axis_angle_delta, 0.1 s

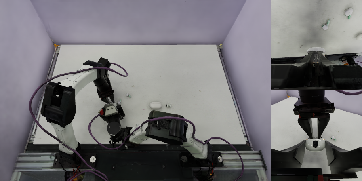R 255 134 90, 97 24 -3, 25 -96 15, 54. L 284 142 81, -5 -20 -98, 28 -94 18, 13. Camera -169 6 949, 52 0 -86, -1 -100 -1

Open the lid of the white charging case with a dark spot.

right position: -0.1 -0.1 -0.9; rotation: -0.98 0.18 0.04 2.6; gripper: 1.2
left position: 0.3 0.3 0.2; rotation: 0.50 -0.86 -0.11 1.5; gripper: 1.2
